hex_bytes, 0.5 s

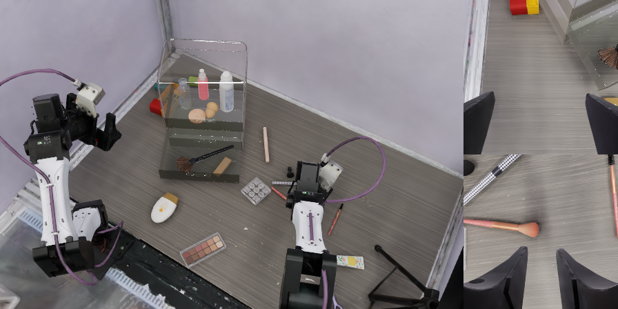R 216 1127 567, 33 79 52, 78 9 -62, 29. L -342 940 701, 44 50 75, 86 1 -51, 89. Camera 1215, 0 84 54, 100 0 0

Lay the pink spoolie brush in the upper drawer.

7C1A848B97E77CF6FDABC80080080080080080000C
